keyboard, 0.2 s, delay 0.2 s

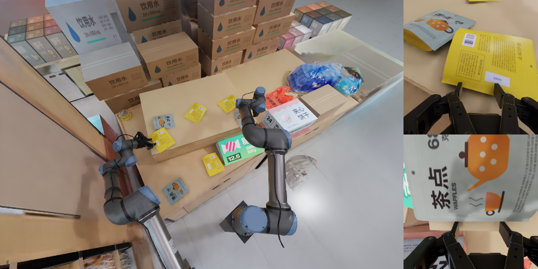R 458 1183 930, 4 100 6, -38 -4 92, 69. L -409 1175 633, 52 70 49, 69 -1 -72, 56. Camera 1376, 0 86 51, 100 0 0

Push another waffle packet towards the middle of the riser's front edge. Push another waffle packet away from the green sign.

R> a40 s11 x1 L> d37 w15 x1
